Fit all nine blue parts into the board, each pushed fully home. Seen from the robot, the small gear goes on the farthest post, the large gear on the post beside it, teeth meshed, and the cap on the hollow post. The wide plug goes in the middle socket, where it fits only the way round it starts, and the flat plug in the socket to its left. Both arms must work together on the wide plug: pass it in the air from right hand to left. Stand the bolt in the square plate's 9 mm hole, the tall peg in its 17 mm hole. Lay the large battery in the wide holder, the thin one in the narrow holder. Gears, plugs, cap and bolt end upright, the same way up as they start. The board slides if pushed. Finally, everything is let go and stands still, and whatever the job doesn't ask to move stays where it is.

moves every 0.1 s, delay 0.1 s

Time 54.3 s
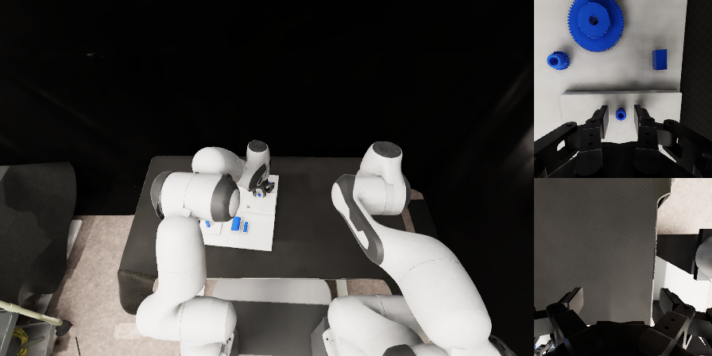C554 R576722373499600497499497400085e577636257 L495788435500600501600500491030e460653350

hold
hold
L499499499499500500470
L499499499499500500470
L499499499499500500471
L499499499499500500486
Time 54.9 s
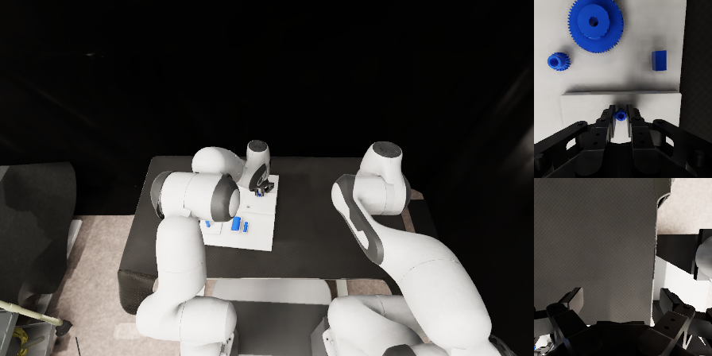C554 R576722373499600497499497400085e577636257 L495788436500600501600500491013e460653350

L499499499499500500489
L499499499499500500489
L500500499500501500489
hold
hold
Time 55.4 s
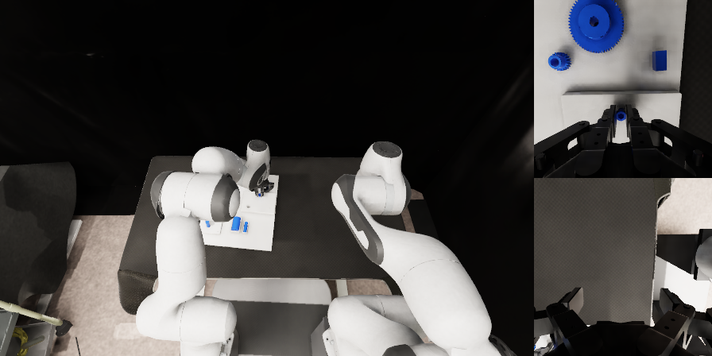C554 R576722373499600497499497400085e577636257 L495788436500600500600500491011e460652350

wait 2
L500496499
L500493499
L499486499
L499479499
L492476494499500500490
L485476489
L473480483497500499490
L466486476497500498490
